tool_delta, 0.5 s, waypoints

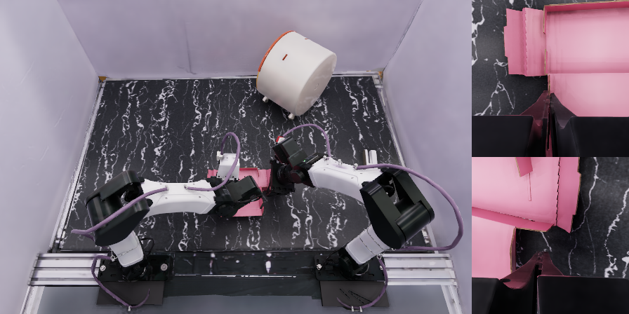R 98 928 425, -37 88 28, 93 38 5, 0. L -49 915 415, -9 68 72, 99 11 2, 2. Camera 966, -1 86 51, 100 1 0

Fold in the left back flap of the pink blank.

R509501514499504502500 L501498497500500500498
